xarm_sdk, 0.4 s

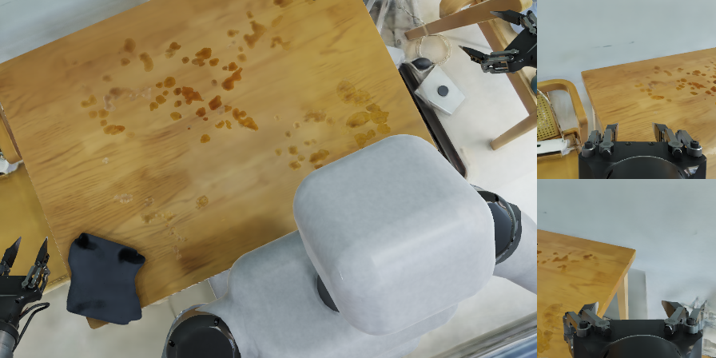R 293 -448 183, 76 31 -58, 38 -93 0, 88. L 277 441 161, 73 -39 -57, -42 -90 8, 47. Camera 46 86 1276, 14 -6 -99, -42 -91 0
right.set_servo_cartesian([293.4, -448.2, 183.5, 179.5, -54.9, 22.6])
right.set_gripper_position(850)
left.set_servo_cartesian([277.2, 440.8, 160.5, 171.8, -54.9, -18.2])
left.set_gripper_position(458)

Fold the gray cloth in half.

left.set_servo_cartesian([207.1, 459.3, 101.5, 151.7, -51.1, -3.0])
left.set_gripper_position(325)
